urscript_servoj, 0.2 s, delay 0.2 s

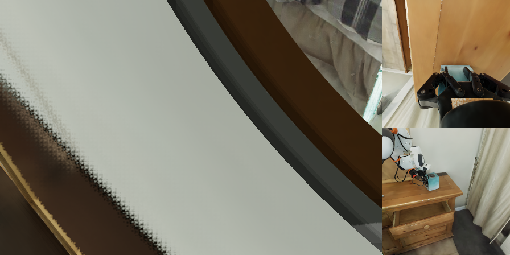R joints -21 27 53 -116 -41 134 65, 557 276 49, 17 -3 -99, 16 99 0, 52. Camera 92 817 752, 30 -58 -76, -89 -45 0
servoj([-0.3744, 0.4763, 0.9177, -2.0208, -0.7086, 2.3329, 1.1321])
rq_move(101)

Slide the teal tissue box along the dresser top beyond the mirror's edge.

servoj([-0.4562, 0.4016, 0.9733, -2.1068, -0.6601, 2.3686, 1.1074])
rq_move(43)
